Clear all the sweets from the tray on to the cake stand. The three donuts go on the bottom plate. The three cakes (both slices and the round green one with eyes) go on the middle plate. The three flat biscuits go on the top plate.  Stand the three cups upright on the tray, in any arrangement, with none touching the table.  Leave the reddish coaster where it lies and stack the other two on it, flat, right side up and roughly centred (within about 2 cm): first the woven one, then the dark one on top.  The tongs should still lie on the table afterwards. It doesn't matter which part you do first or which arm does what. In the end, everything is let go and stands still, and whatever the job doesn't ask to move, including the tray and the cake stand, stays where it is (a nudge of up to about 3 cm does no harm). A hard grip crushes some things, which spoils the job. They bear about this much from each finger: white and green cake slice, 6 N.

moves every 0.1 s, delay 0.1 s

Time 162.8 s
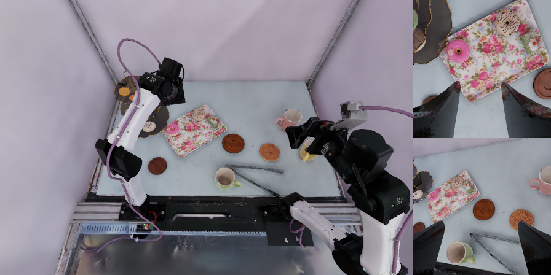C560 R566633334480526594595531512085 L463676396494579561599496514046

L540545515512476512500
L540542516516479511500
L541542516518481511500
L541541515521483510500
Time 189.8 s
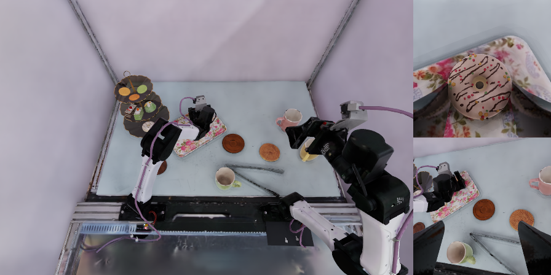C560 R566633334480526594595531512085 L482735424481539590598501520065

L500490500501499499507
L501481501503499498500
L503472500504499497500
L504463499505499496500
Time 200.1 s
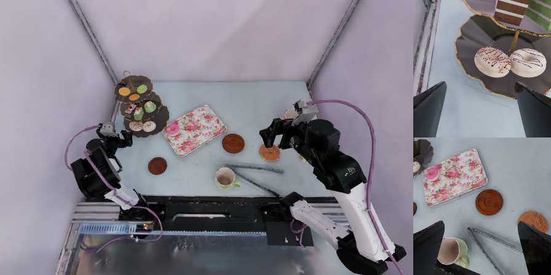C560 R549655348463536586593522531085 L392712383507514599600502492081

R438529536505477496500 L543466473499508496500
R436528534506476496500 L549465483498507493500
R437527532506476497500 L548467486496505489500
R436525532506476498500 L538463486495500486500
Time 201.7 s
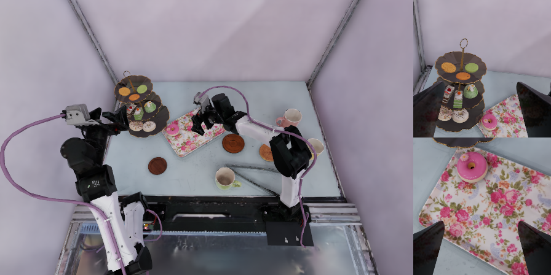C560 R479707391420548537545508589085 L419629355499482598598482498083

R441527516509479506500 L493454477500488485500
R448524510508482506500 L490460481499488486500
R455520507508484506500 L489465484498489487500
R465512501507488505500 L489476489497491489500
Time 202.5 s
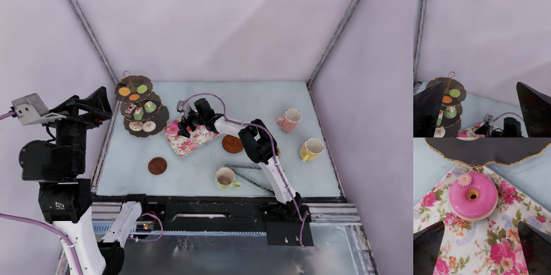C560 R459727398413543522526504597085 L421598341488471595594465501083

R489487497503495504500 L490514507493494498500
R490489497503496503500 L491512507494494499500
R490489496503496503500 L493510507495496499500
R491490497503496503500 L494509506496496499500
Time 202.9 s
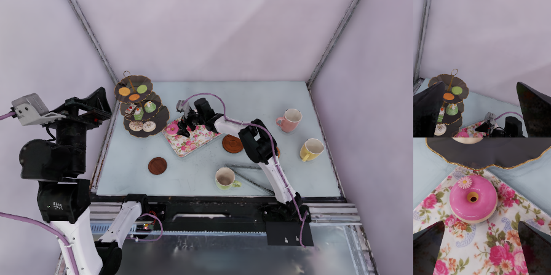C560 R459726399412542522525503597085 L420599341486474595593464504083

R491490497503496503500 L494509506496496499500
R491490496502496503500 L496509506496498499500
R491490496502496503500 L496509506496497500500
R491491496502496503500 L496509506496497500500
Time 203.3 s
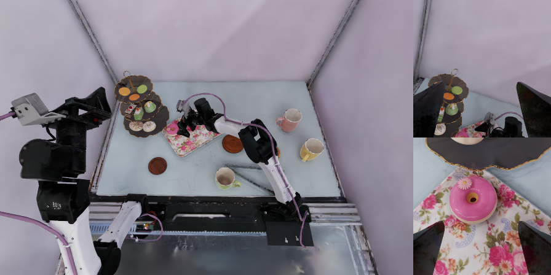C560 R458726399412542522525503597085 L420599341485474595593464505083

R491490496502496503500 L497509506496498500500
R491490496502496503500 L495509506496497500500
R491491496502496503500 L494509506496496500500
R491491496502496503500 L495509506496497500500
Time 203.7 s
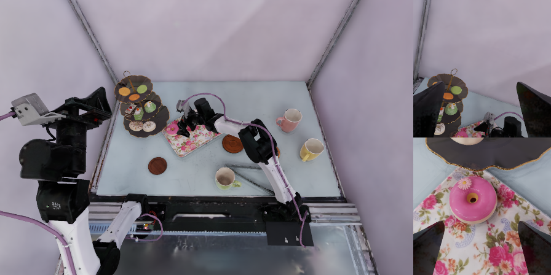C560 R458726399412542522525503597085 L420599341485474595593463505083

R491491496502496503500 L497509506496498500500
R491491496502496503500 L496509506496498500500
R491491496502496503500 L497509506496498500500
R492492496502496502500 L498509506496498500500
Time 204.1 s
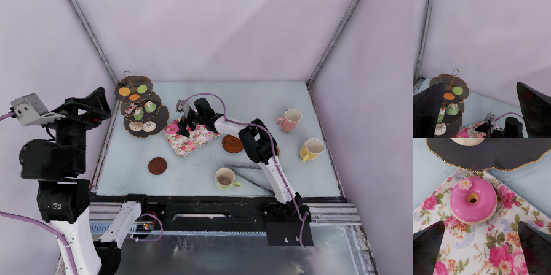C560 R458725399411541521525503597085 L419599341484474595593463506083

R494493497502497502500 L499509507496499500500
R496496498 L498509506496498500500
R497497498 L493509506496496500500
R497498498 L493509506496496500500
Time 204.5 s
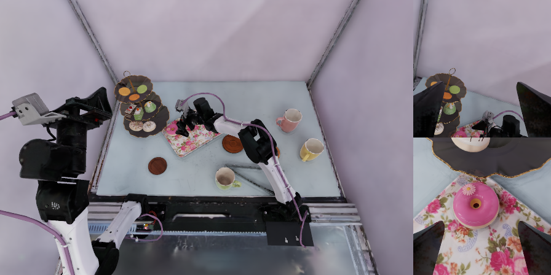C560 R457724398411540520523502597085 L421599341486474596593463503083

R497498498 L494509506496496501500
R498498498 L498509506496498500500
R498499498 L499509507496499500500
R498499498 L497509506496498500500
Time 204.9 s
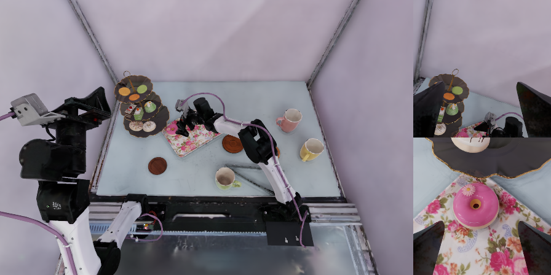C560 R457724398410540520523502597085 L420599341485474595593463504083

R498499498 L493509506496496501500
R498499498 L494509506496496501500
R498499498 L497509506496498500500
R498499498 L499509507496499500500
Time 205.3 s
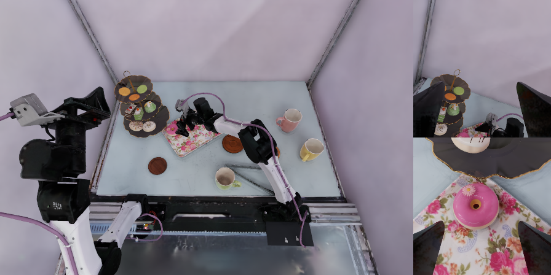C560 R457724398410539520523502597085 L419599341483474595593463506083

R498499498 L497509506496498500500
R498499498 L496509506496498500500
R498499499 L496509506496498500500
L497509506496498500500
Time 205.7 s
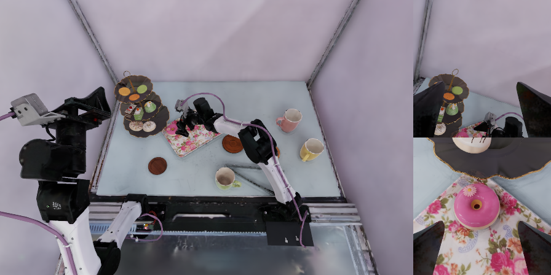C560 R456724398410539520522501598085 L419599341484474595593463506083

L499509507496499500500
L500509507496500500500
L497509506496498500500
L495509506496497500500
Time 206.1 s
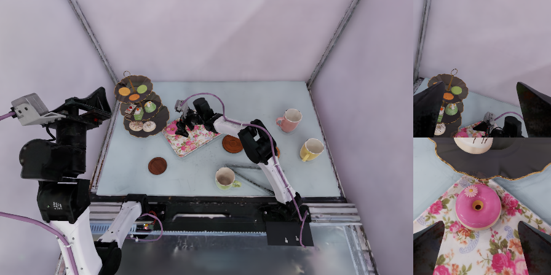C560 R456723398410539519522501598085 L420599341485474595593463504083

L496509506496497500500
L496509506496497500500
L496509506496497500500
L495509506496497500500
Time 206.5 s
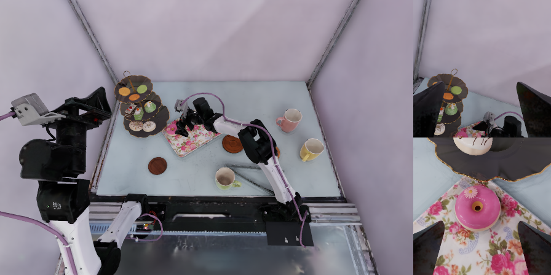C560 R456723398410539519521501598085 L420599341486474595593463504083

L494509506496496500500
L494509506496497501500
L496509506496497500500
L496509506496497500500
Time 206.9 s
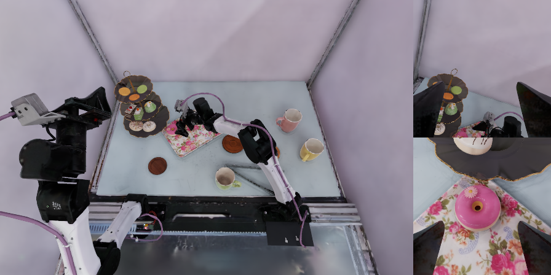C560 R456723398410539519521501598085 L419599341484474595593463505083

L499509507496499500500
L496509506496498500500
L494509506496496501500
L495509506496497501500
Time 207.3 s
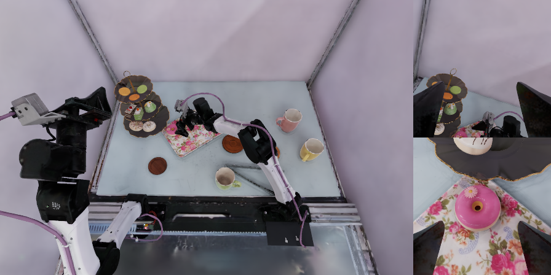C560 R456723398410539519521501598085 L420599341484474595593463505083

L499509506496499500500
L497509506496498500500
L498509506496498500500
L496509506496498500500
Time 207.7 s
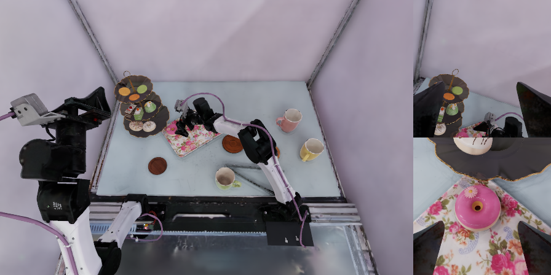C560 R456723398410539519521501598085 L420599341485474595593463505083

L496509506496497500500
L495509506496497501500
L497509506496498500500
L497509506496498500500
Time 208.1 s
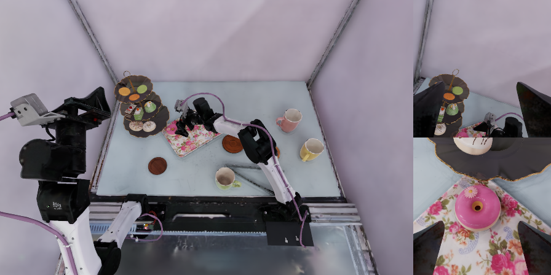C560 R456723398410539519521501598085 L420599341484474595593463505083

L498509506496498500500
L498509506496498500500
R494508499 L496509506496498500500
R488516498 L494509506496496501500
R488516498 L493509506496496501500
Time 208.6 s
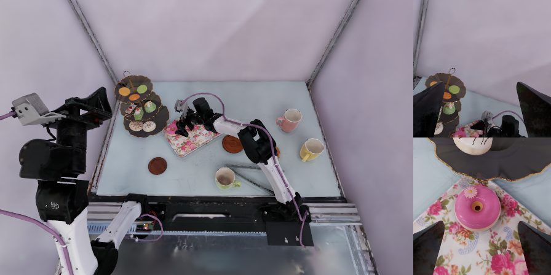C560 R456724398410539519521501598085 L420599341485474595593462505083

R486518497 L499509506496499501500
R486514498 L499509507496499501500
R486508502 L499509507496499500500
R488507503 L498509506496498500500
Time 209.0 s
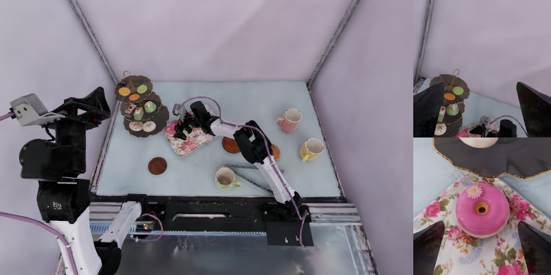C560 R452730397410540517519502598085 L419599341484474595593463505083

R490506503 L497509506496498500500
R491506503501503500500 L496509506496497501500
R491505504500503500500 L494509506496496501500
R492505503 L494509506496497501500
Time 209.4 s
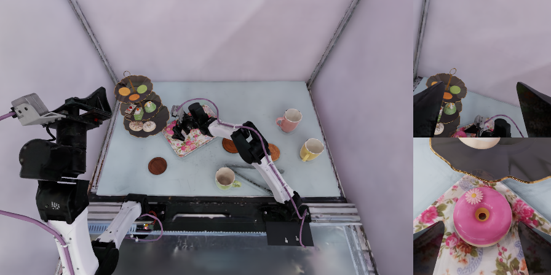C560 R450733397410540517519501598085 L420599341486474595593462504083

R493506502 L494509506496497501500
R495507501499503500500 L495509506496497501500
R496505501499503500500 L501509507496500500500
R497503501500503500500 L503509507495501500500
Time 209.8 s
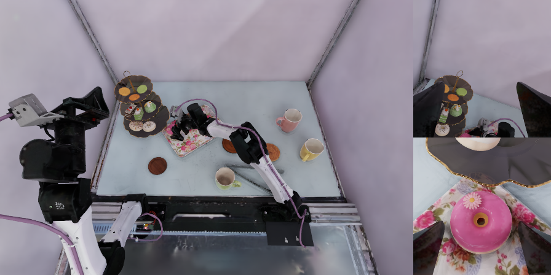C560 R449734398410540517519501598085 L419599341482474595593463507083

R497501501500503500500 L499509506496499500500
R497501501500503500500 L493509506496496500500
R497500501 L492509506496495501500
R497501501 L494509506496496501500
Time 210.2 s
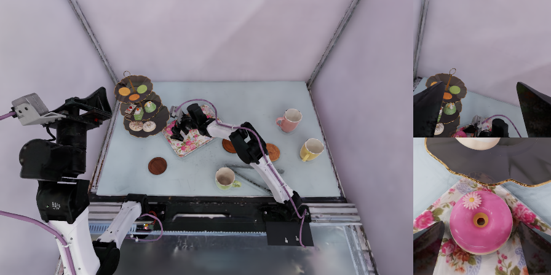C560 R448734398410540517519501598085 L420599341485474595593463504083

R497500501 L498509506496499500500
R497500501 L498509506496498500500
R497501500 L496509506496498500500
R497500501 L497509506496498500500
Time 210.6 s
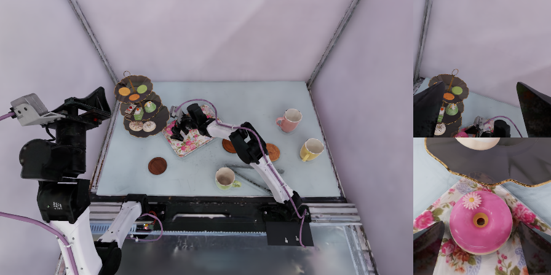C560 R448734398410540517519501598085 L420599341485474595593463504083

R497501500 L496509506496497501500
R497501501 L498509506496498500500
R498501501 L497509506496498500500
R497501501 L494509506496496501500
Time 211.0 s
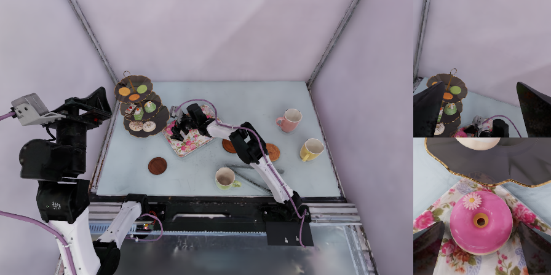C560 R448734398410540517519501598085 L421599341486474595593462503083

R498501501 L493509506496496501500
R498500501 L495509506496497501500
R498500501 L496509506496498501500
R498501501 L499509506496499501500
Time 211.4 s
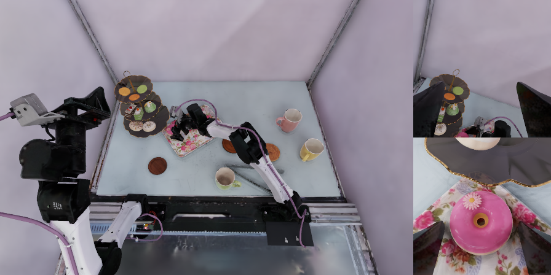C560 R448735398410540517519501598085 L419599341484474595593463506083

R497500501 L499509506496499500500
R498501501 L499509506496499500500
R498500501 L497509506496498500500
R498501501 L494509506496496500500
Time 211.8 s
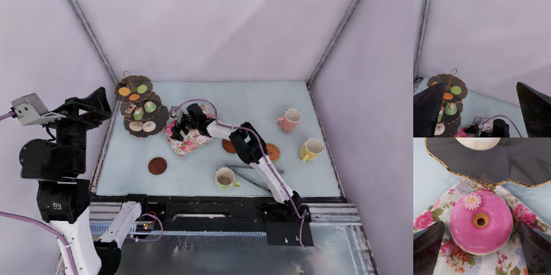C560 R448734398410540517519501598085 L420599341486474595593463504083

R498500501 L495509506496497500500
R498501501 L495509506496497500500
R498501501 L495509506496497500500
R498501501 L496509506496497500500
R498500501 L497509506496498500500
R498500501 L497509506496498500500
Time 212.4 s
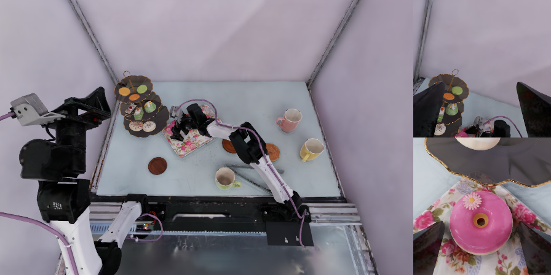C560 R448734398410540517519501598085 L420599341485474595593463505083

R498501500 L495509506496497501500
R498500500 L496509506496497500500
R498501500499502500495 L496509506496497500500
R498501500499502500495 L496509506496498500500
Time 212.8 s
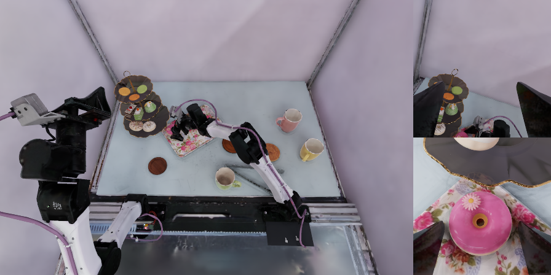C560 R448734398410540518520500598084 L420599341485474595593463504083

R498501500499502500494 L495509506496497501500
R498501500499502500494 L495509506496497501500
R498500500499502500494 L499509506496499500500
R498500500499502500494 L500509507496500500500
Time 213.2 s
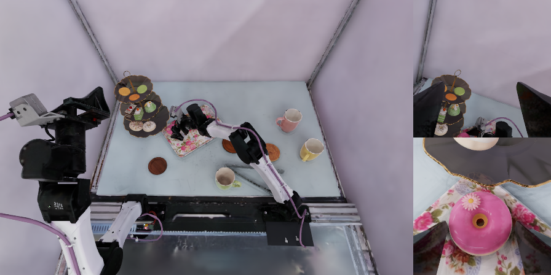C560 R448735398410540518520501598076 L419599341483474595593463507083

R499500500500501500494 L499509507496499500500
R499500500500501500494 L496509506496498500500
R500501501500501500494 L497509506496498500500
R500501500500500500494 L496509506496498500500
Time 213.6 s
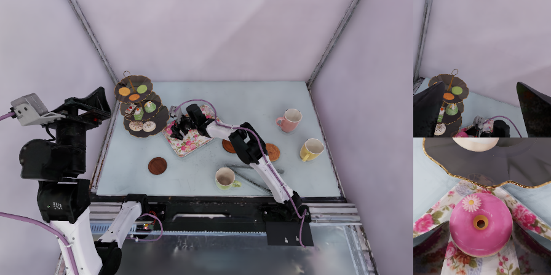C560 R448735398410540519521501598069 L420599341484474595593463505083

R500501500500500500494 L498509506495499500500
R500501500500500500494 L498509506495498500500
R500500500500500500494 L499509507495499500500
R500500500500500500495 L497509506496498500500
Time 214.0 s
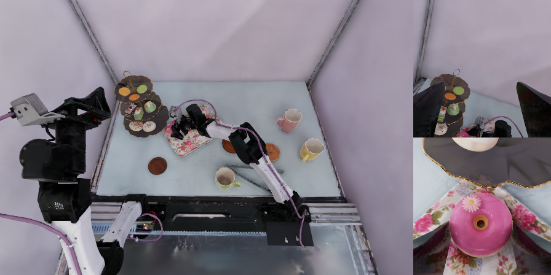C560 R448735398410540519521501598065 L420599341485474595593463505083

R500500500500500500507 L493509506496496500500
R500492500501500501500 L493509506496495500500
R501484501502500502500 L496509506496497500500
R503475501502500503500 L497509506496498500500
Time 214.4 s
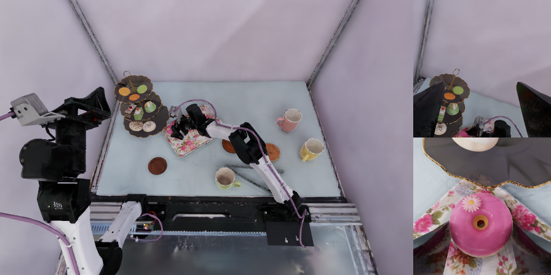C560 R448735398410540519521501598065 L420599341485474595593463505083

R506467501503500503500 L494508506496496501500
R508453500503500503500 L493508506496496501500
R511440500503501503500 L495508506496497501500
R515435499503506504500 L495508506496497501500
